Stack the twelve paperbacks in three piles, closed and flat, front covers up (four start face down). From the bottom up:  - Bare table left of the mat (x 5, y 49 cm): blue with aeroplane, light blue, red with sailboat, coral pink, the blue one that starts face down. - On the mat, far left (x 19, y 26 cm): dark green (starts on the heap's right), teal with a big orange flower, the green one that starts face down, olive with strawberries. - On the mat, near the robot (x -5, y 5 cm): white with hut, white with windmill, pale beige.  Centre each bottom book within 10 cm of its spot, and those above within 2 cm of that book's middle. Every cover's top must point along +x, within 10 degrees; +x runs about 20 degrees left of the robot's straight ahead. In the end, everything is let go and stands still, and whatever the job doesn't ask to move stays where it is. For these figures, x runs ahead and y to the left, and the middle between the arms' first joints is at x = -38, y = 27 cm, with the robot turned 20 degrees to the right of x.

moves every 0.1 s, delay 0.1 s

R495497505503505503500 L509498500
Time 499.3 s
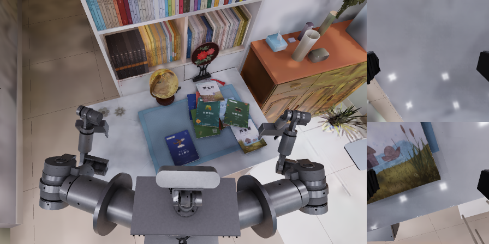C562 R643820384503600500600497497096e648802331 L373819386498600499600502500096e371803336

R491494510507510506500 L517496499
R485490516511517509500 L535491499
R479487522515523513500 L552487499
R477486525516524514500 L561487499501503499500
R477486525515524514500e468507489 L565488499502506499500
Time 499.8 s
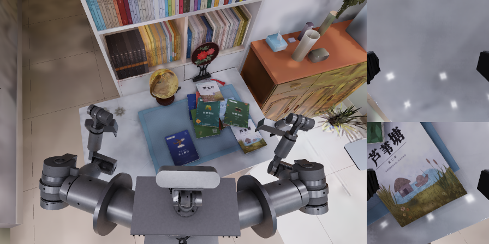C562 R635813395488596526591521465096e635805328 L395814385498600499600502499096e385802338

R476489526516523514500e467508482 L566492499503513497500
R477492526516523513500 L567496498504519496500
R477496525515524514500 L567498497505520496500
R476500525515524514500 L566499497505521496500
R476503522515523514500 L566499497505521496500
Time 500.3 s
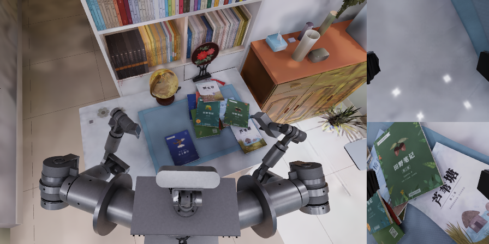C562 R621808413488575566553561441096e609807310 L436812384507599508593497463096e405800338

R476504520515523515500e456500448 L567498498505521496500
R477505513514523514500e461496443 L566498497505521496500
R478505507514523513500 L566498497505521496500
R479506497515523514500 L566498497505521496500
R479506490515522515500e466479438 L565498498506520496500
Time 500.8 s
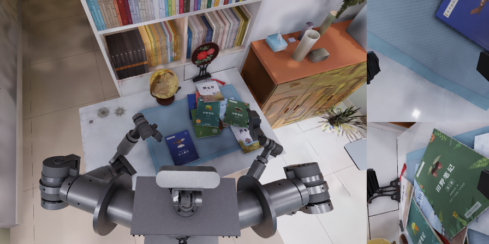C562 R611808419508548587506587452096e586803284 L473811383519597513570495428096e417795338

R483506487510516511500e481485455 L565498498506520497500
R489505487506511507500 L566498497505521497500e515484513
R495503493503506504500 L561498497504520496500e512483516
R497503498e512507496 L555498499505518497500
Re521513499 L539498499504512498500
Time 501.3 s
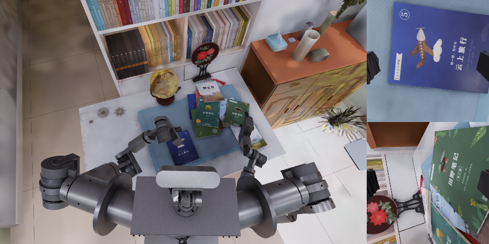C562 R607810415517541590491591460096e578797270 L506810381531594513539499408096e425789342

L522499499502507499500
L510500499500504500500e499494508
Re505503499 L502500499e496497507
Re508504500
hold
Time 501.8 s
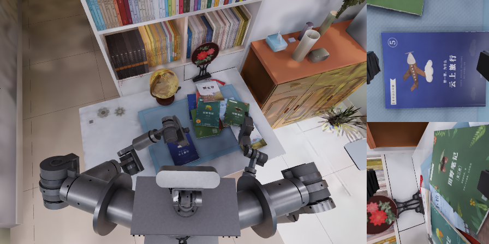C562 R607810415517541590492591460096e582800270 L510810381532594511534500406096e427785344

hold
hold
hold
hold
hold
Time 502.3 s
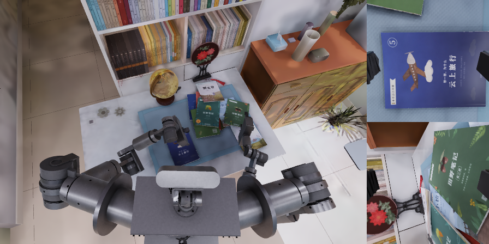C562 R607810415517541590492591460096e584801269 L510810381532594511534500406096e428785344

hold
R504504497 L504504500
R507509494 L509508499
R513518489e529511485 L519518497500499500486
R518525485e539513480 L527526496500499500486e505497499
R514520488 L528528495500500500485e505495501
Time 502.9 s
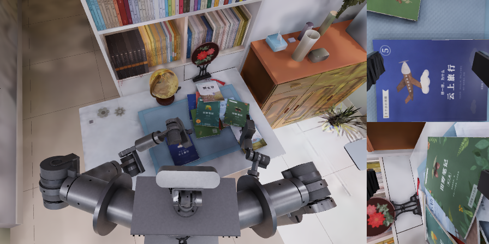C562 R613818410517541590491591460096e591803264 L520819379532594512535500407079e430785342

R509514493 L527528497501500500488
R505506497 L520519496500500500493
R501501499 L511511497500500501495
Re507502500 L505505499e499496506
Re507503500 Le496497507
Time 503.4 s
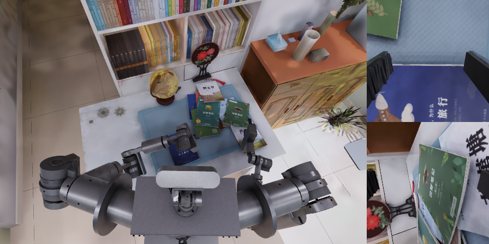C562 R614820409517541589491591460096e597805261 L528826378532594512536500407069e433783342

hold
hold
hold
hold
hold
hold
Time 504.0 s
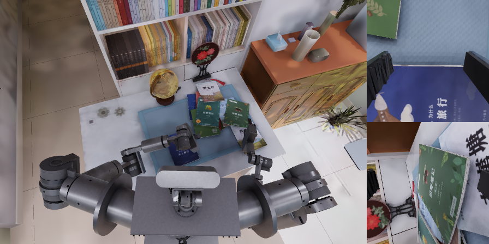C562 R614820409517541590492591460096e598806261 L528826378532594512536500407069e433783343

hold
R501505503 L502507501
R501510507 L504514501
R501507509 L504519501
R502503508 L505522501e496499504
R502501508 L503517500e495498507
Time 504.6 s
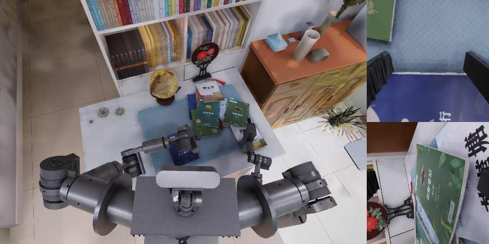C562 R615823412517541590492591460096e599807264 L530834378532594512535500406069e433783342

R501500508 L499511502
R501500509 L499505501
R502500510e507505511
R501500505500500499484e508504506 L497500499
R500500500500500499484 L494500497e490500508
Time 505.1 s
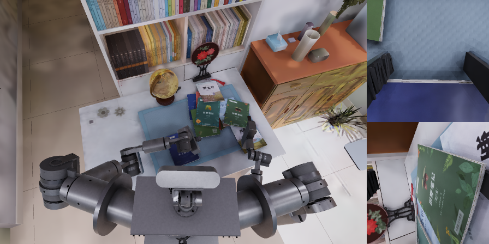C562 R616824416517541589492591460084e601808268 L529837378532594512535500406069e430783344

R500498499500500500479 L492501497499501500500e489499510
R500496499500500500482 L490501499
R500494499500500500478 L489500497500502502500
R500493500500500500482 L487501496499504503500
R500493501500500500478 L487500495499505502500
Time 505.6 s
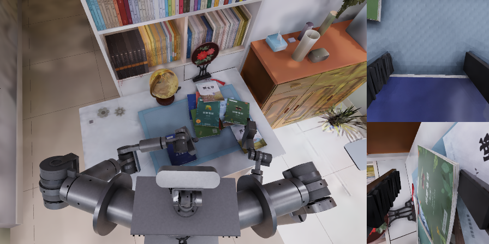C562 R616821416517542589492591459044e601808268 L523837376530595509531500405069e425784347

R500493501500500500482 L487500495499506502500
R500494501501500500478 L486501494499506503500e490498509
R500494502501500500482 L485500495500506503500e490498509
R500495502500500500479 L484500496500507503500
R500495502500500499482e505503505 L483500495499507503500
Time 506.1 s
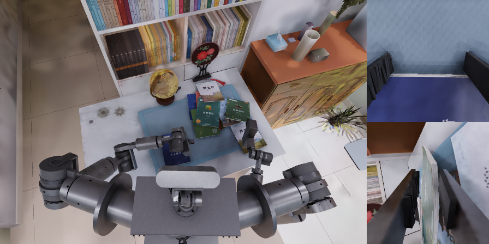C562 R616818416517541589492591460005e601808269 L515837373525597505518500402069e420784350

R500497501e506503503 L482500496499506503500
R500497501 L482500496500506503500
R500493501 L481500498500504502500
R500489501 L480501500500502502500
R500488500 L479501502
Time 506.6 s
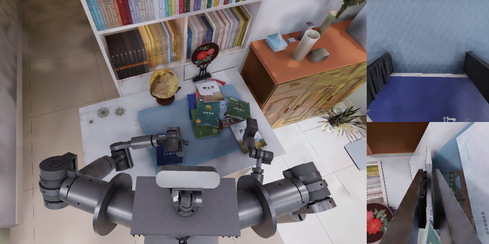C562 R616815417518541589492591460005e602809271 L505837372521598503511500401069e415785352

R500488500 L479500502499500502500
R499493501 L484500502
R499498501 L490500502
L495501500
hold
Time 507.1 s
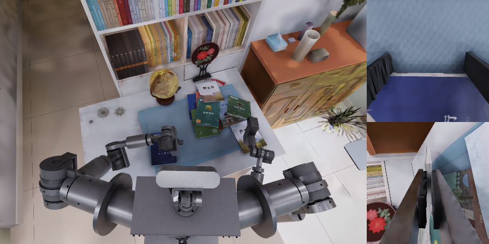C562 R616812417518541590492591460005e601809271 L498837373519598502511500401069e409787353

hold
hold
R485491498505498500496 L494500501
R470482497511495499496 L489500501
R452491494506493499496 L481500502500500502500
R438501491500491500496 L473500503
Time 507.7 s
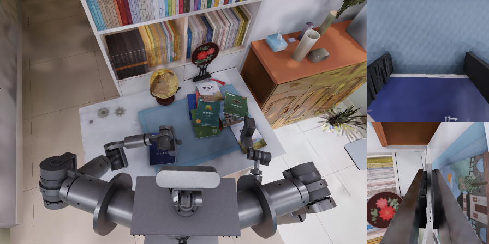C562 R599808415510532594497595468005e598807266 L491837374518598502511500401069e404788353

R434501492500490501496 L471500503500500502500
R434500492500490500496 L470501503
R435500492500491500496 L470501505500497501500
R435500492500491501496 L469501507500494501500
R435500492500490500496e495499504 L469500507500492500500
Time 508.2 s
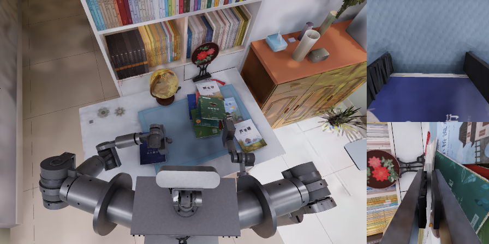C562 R563808411492532594502595468005e589803264 L475837377515599503517500401069e391791353

R436499493500490500496e497502508 L469500508500491500500
R436499493500490500496 L469501507500492500500
R435499493500491500496 L470500504500493499500e477509489
R435499492500491501496 L470500503500493499500e478509487
R435499492500490501496e494502517 L471501502500493499500
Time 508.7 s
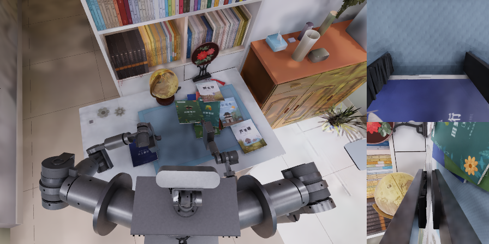C562 R530808408477532592508595469005e583801267 L460837379516599505530500404069e379794349

R438501493500491500496e496504522 L473502502500494499500
R440502494500492499496 L474502501501495498500
R458514495496495499496 L478502499501496497500
R477524498494499498496e495500515 L481504498501498497500e480508482
R490520499497500499496e506506515 L485504499501499497500e485508482
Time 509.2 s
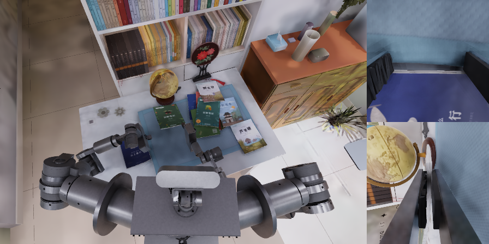C562 R504815405467538587513593464005e578800274 L447838380520598508537500407069e367796344

R498513501 L489503498501499497500
R501510500497500499514 L495491500
R501506499494500498513 L501480501
R500507500495500498517e508507519 L495463505
R500510500495500498513e511509522 L486451507501501498500e506493514
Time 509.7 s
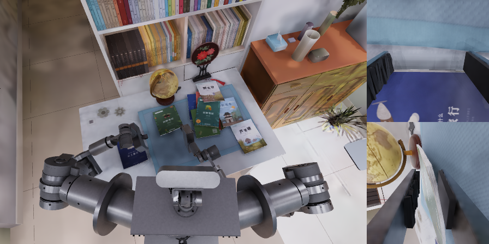C562 R504821405468545583516589457029e580802281 L442826381522597509538500407069e364796344

R500511501495500497516 L483448509501501497500e506493514
R500513501494500497513 L483449509501501498500
R499512502494500498516e504503519 L488463507
R499511503495500498513e506504522 L493477505501500499500
R499507506495500497516 L497489503
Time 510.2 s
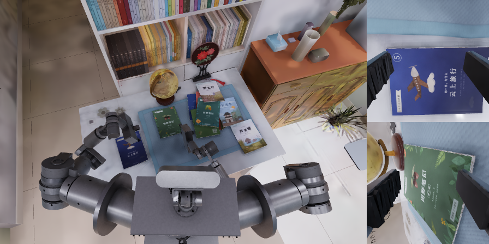C562 R504828406471556577520583448061e582803290 L435807384525596510536500407069e367792351

R498505506494500498514 L499498501e508505496
R499500500497500499509e505502513 Le509507494
R502497494500500500506e511506507
R504495492501500500510
R505494489500500500508
